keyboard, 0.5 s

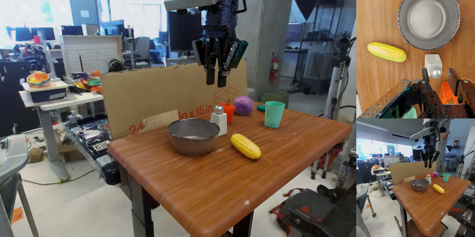R 86 95 498, 0 100 1, -61 -1 79, 32. Camera 242, 0 35 94, 100 1 0

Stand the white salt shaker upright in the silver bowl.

> d9 f15 w8 z56
